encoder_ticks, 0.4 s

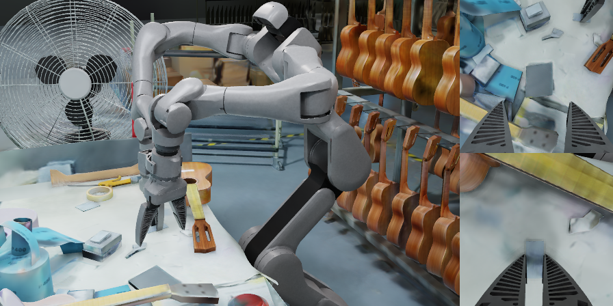R joints 51 -22 -136 -103 -18 20 43, 394 -68 16, 0 0 -100, -24 97 0, 31. L joints -37 80 90 -120 -21 58 -69, 464 311 188, 6 -16 -98, -94 -34 0, 118. Base. Camera 732 1522 853, -33 -88 -34, -94 35 0
2634,1800,496,872,1847,2274,2539,31,1627,2961,3075,681,1808,2703,1264,118,0,0,2048

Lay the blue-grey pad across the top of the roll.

2663,1770,492,850,1861,2279,2547,30,1627,2961,3075,681,1808,2703,1264,118,0,0,2048
